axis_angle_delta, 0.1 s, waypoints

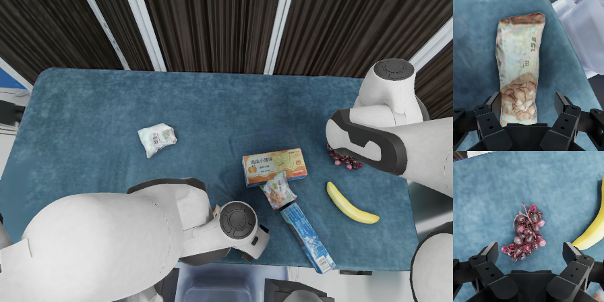R 501 -376 136, -4 -22 -98, -98 18 0, 85. L 209 -22 39, 1 3 -100, -89 46 1, 70. Camera 145 -21 868, 37 5 -93, 11 -99 -1

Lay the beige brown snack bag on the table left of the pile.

right position: 0.0 0.0 0.0; rotation: -0.91 -0.42 0.02 0.1; gripper: 8.5
left position: 0.2 -1.3 -1.5; rotation: -0.91 0.29 0.31 1.8
